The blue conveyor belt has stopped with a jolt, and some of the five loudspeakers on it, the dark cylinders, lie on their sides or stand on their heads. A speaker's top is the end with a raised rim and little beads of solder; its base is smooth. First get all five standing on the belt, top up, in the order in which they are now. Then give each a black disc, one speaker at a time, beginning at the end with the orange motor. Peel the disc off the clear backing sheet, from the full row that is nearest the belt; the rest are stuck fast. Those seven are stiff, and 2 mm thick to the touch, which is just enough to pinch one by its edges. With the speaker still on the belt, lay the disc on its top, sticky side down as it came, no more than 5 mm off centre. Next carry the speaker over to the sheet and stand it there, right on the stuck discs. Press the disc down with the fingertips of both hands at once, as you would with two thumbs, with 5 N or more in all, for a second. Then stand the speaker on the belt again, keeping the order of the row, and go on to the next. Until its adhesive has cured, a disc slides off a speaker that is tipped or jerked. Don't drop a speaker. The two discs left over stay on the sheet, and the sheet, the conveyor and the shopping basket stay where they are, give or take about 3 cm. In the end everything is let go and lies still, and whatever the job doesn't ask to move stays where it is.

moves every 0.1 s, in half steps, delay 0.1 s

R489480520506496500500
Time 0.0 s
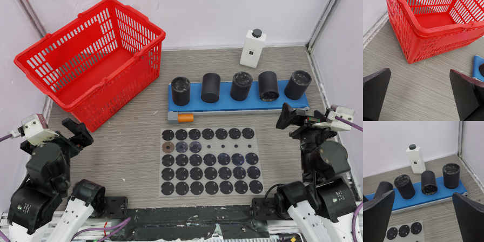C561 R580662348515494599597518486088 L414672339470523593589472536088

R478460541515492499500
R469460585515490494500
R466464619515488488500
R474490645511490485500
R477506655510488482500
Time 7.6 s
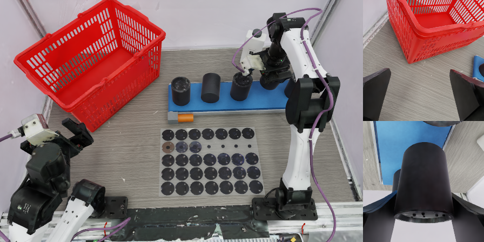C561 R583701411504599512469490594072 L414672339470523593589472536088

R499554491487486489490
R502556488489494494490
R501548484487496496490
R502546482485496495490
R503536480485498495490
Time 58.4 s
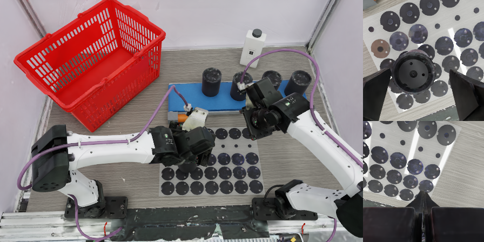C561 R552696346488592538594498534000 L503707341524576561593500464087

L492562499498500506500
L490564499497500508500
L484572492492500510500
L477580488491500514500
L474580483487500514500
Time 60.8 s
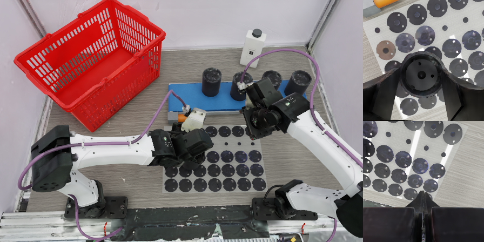C561 R552696347488592538594498534000 L502709344523573564594501465061

L497446609490508503500
L506448633497508501500
L504464639499512504500
L500474637500514506500
L499478639501514504500
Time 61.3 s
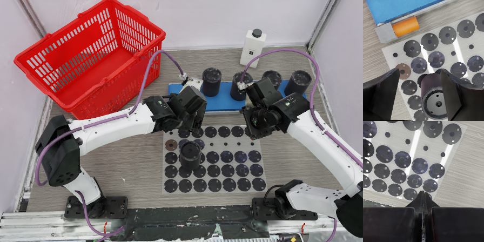C561 R552696347488592538594498534000 L500701366521577560594500467061

L500476644504512501500
L501482648505510497500
L499490652508510496500
L504504649510508495500
L510514645515506492500
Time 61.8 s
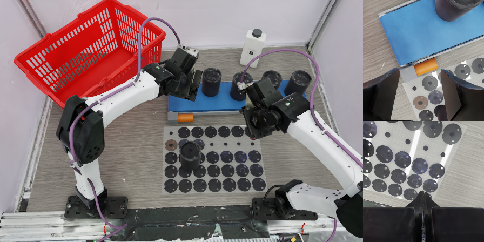C561 R552696347488592538594498534000 L497699395520577560594501467061

L513534599513506494500
L512548557510506495500
L509546518503506499500
L503546499497506503500
L497544490494504504500
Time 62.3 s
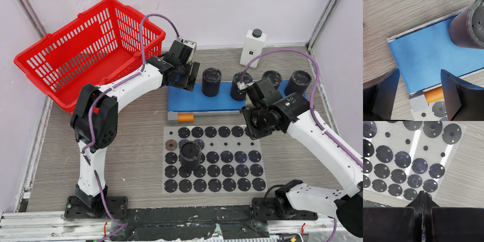C561 R552696347488592538594498534000 L496707408520576562594502467061

L494544485492504506500
L496536488494504504500
L500524494
L503518497
L503516499
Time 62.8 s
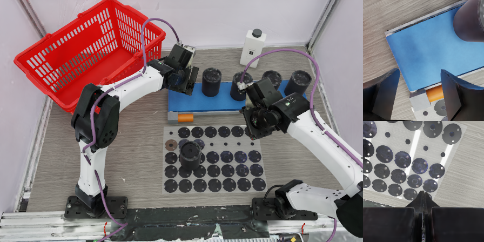C561 R552696347488592538594498534000 L495711406519578559594503466061

L504514499
L504514499
L504514499
L504510501
L503506503
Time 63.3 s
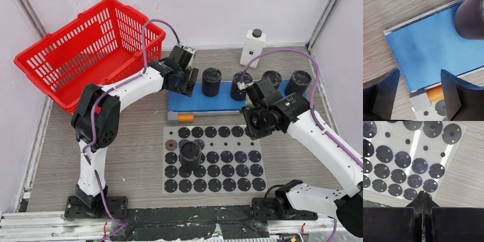C561 R552696347488592538594498534000 L495713405519579558594504465061

L503500503
hold
hold
hold
hold
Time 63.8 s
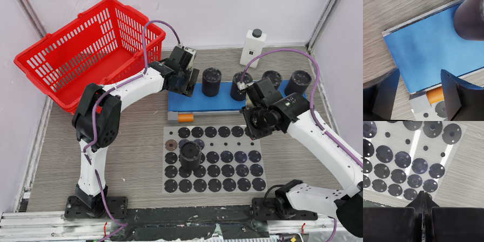C561 R552696347488592538594498534000 L495713406519579558593503465061

L503496484501502498500
L506494468501506498500
L510484425500514500500
L517462394503522499500
L529428364506530496509
L536408356510532491509
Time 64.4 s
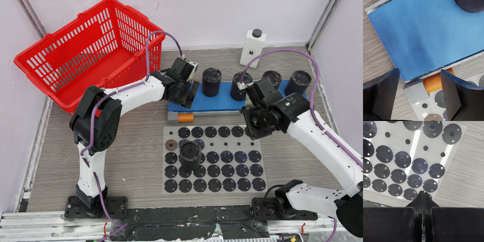C561 R552696347488592538594498534000 L495719394520583553591505458062

L531412352509532492514
L519432344504532495508
L511450341501532498512
L508456340500534500507
L509464355501530498509
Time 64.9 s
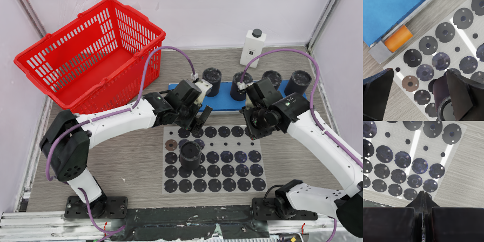C561 R552696347488592538594498534000 L503706365537579549578503437080

L509472372502528494505
L496498412499516497500
L484522446497506501500
L484516480
L491504497501494498500
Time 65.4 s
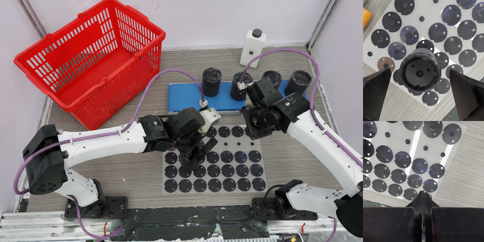C561 R552696347488592538594498534000 L505706343545580541564503423087

L499486502503494492500
L501482504503494492500
L499484504503494492500
L497484503502494494500
L497484503502494494500
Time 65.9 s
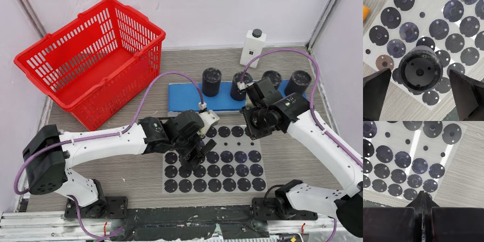C561 R552696347488592538594498534000 L505707343545580541564503423087

L499488504503496497500
L497494503
hold
hold
hold
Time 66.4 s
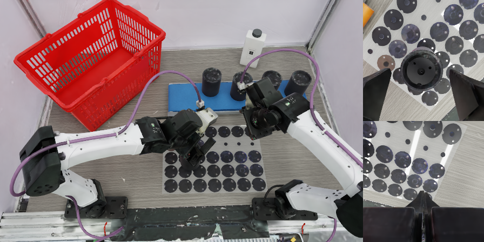C561 R552696347488592538594498534000 L505705343545578543566503425087

hold
hold
L508510501501500496500
L516518501503500491500
L515530501503500491500
L513534500503500492500
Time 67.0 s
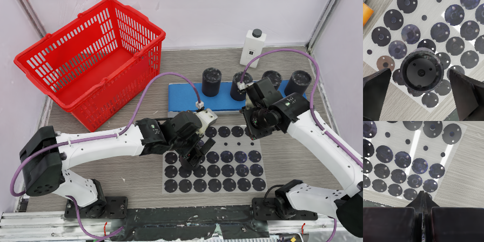C561 R552696347488592538594498534000 L504707343546578543566502425087

L513534500
L512534502
L508538501500500500500
L504540499
L501542498498500506500
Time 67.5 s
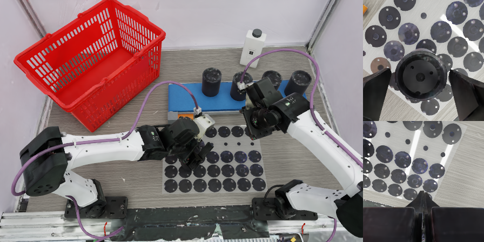C561 R552696347488592538594498534000 L504713343548576544567502425087

L496544494496502507500
L497534495496502507500
L501524496
L505516497
L505514497
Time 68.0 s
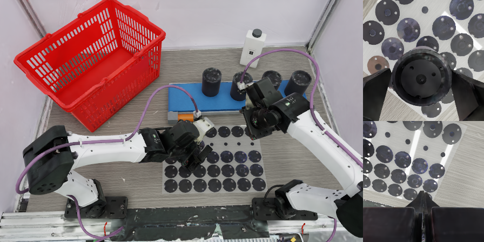C561 R552696347488592538594498534000 L503717343546577544567502425087

L505514497
L503512497
L503506497
L504500499
L504498499
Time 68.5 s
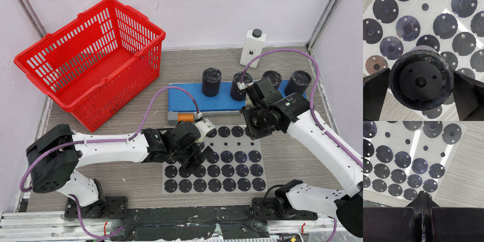C561 R552696347488592538594498534000 L503719343545579543567503425087

L503498499
hold
hold
L502498501500500500489
L502498501500500500489
L502498501500500500492
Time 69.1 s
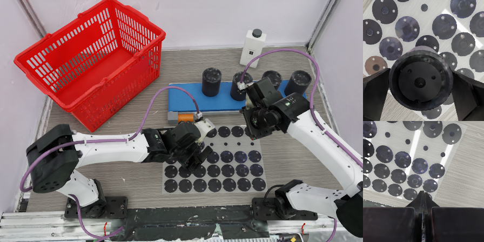C561 R552696347488592538594498534000 L504719343545579543566503425080

hold
hold
hold
L502498501500500500485
L502496501501500498485
L500496500503500499489
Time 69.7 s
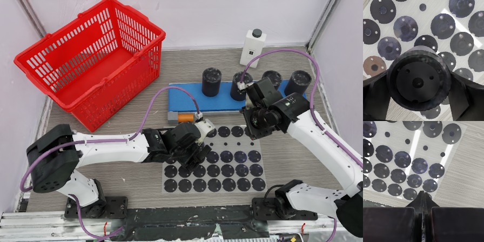C561 R552696347488592538594498534000 L504720342545579542566502425072

L502496501503500499489
L499498502502498501489
L497486501503498499490
L494476500
L494448506
L492420512
L495398553504488495490
L500388593508480490490
L496402632510472489490
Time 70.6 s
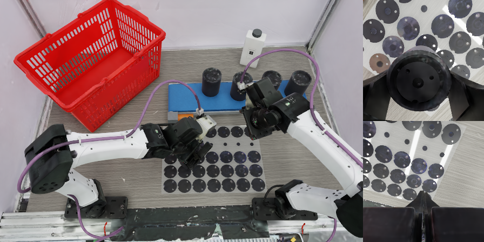C561 R552696347488592538594498534000 L504712344543580542567503426072

L488426648509470492490
L484456647504472499490
L481470643501474503490
L481470643502476501490
L482464646505476497490
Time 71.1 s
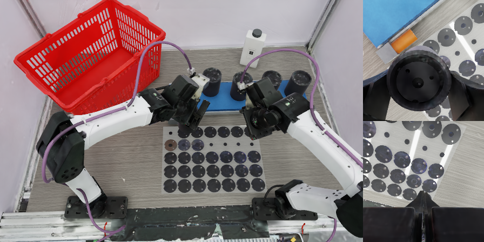C561 R552696347488592538594498534000 L501702373534577554582503443072

L483470650506474496490
L482478652506472496490
L487496645507474492490
L492508637510476491490
L493528590509484492490
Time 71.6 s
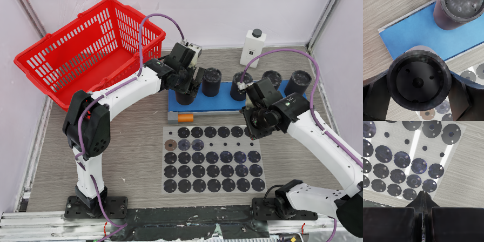C561 R552696347488592538594498534000 L498702401524577559591502459072

L500536555509490492490
L497528520506494496490
L493526502501496498490
L487526494497496501490
L487526489495496503490
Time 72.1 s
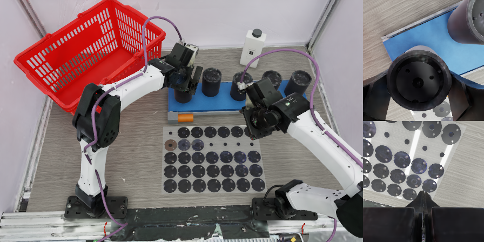C561 R552696347488592538594498534000 L497710407521578559593503463072

L489520494
L492512497
L492508499
L494506500
L492506499
L494506500
L494504500
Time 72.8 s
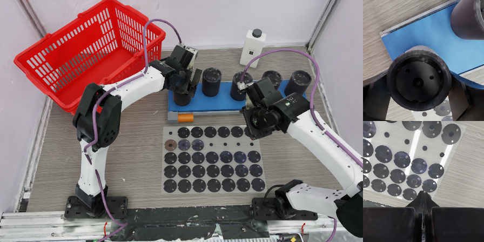C561 R552696347488592538594498534000 L496713405520579557593503463072

L495502503
L495502503
L495502503
L495502503
L495502503
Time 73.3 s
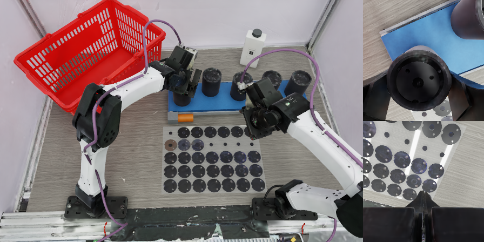C561 R552696347488592538594498534000 L496713405520579558593503464072

L496502501
L495502503
L497502501
L497502501
L497502501
R477500524510490508500 L497502501500500500516
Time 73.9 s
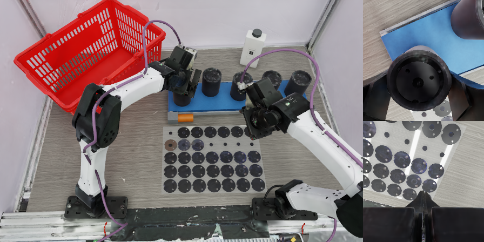C561 R552696347488592538594498534000 L496713405520579558593502464072

R452500549521480513500 L497502501500500500516
R421514577533460520500 L497502501500500500514
R397526598541440522500
R388540601544428521522 L503484491
R385540603545422522522 L500468487
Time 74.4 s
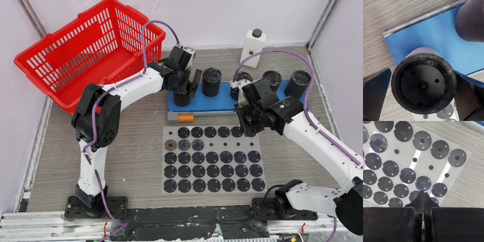C561 R544700355476586545588501547001 L495714406519578559594503465087

R386534601550420521540 L500430487500504500500
R386526601552418522525 L502390488503504497500
R398530590548424520531 L507366485507508492500
R410536579543432517517 L511360480508512488500
R444554553528454510510 L493388441504524487500
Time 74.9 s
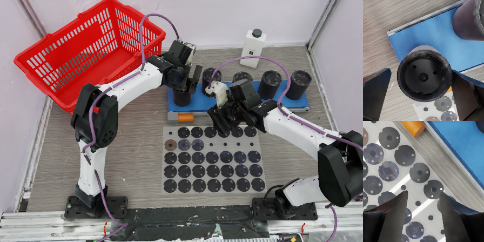C561 R528712368449574543562496579053 L495706406519579559594503465087

R469568530514470503500 L481422407499536489500
R489566507501482498500 L472468370496546492500
R497562497491488495500 L472498353496552494500
R496536499494492498500 L491524351499554497475
R494518500498492499500 L514534353501554498475
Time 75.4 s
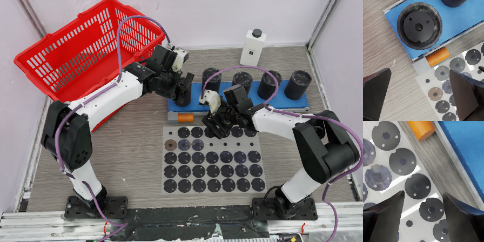C561 R525725371445575537551495586059 L487699388531579553587499451084

R492504504503494503500 L541540355503554497460
R492500504503494503500 L556544352504554495477
R492500504503494503500 L559544355506550496462
R492502504503494503500 L558544359506548496476
R492502504503494503500 L556544365508546494466
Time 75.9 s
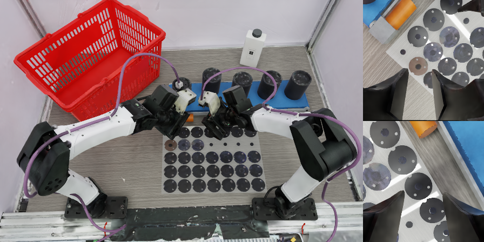C561 R525727371445575536550495587059 L491711359542581540570499428027

R495502503 L552548372508542494481
R498504499 L535554402506530496490
R501504498 L522556429503522497500
L504550463499510504500
L490550480494504513500
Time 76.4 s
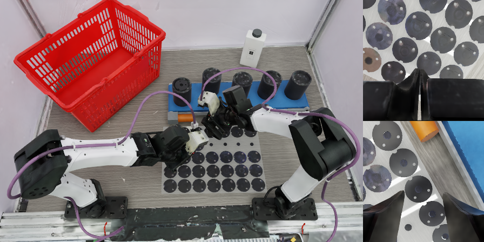C561 R524727371443574535548495588059 L497724336550581530550501413000

L492536487494502513500
L494522487495502509500
L498508489
L499504489
L499504489
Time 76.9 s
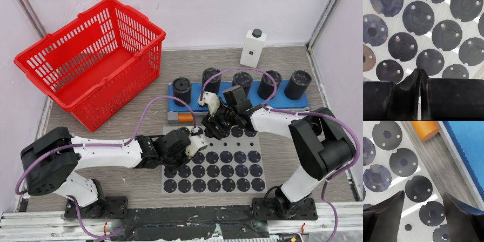C561 R524727371443574535548495588059 L496729336546584529550502414000

L499504489
L499504489
L499504491
L497504495
L497504497
L497504497
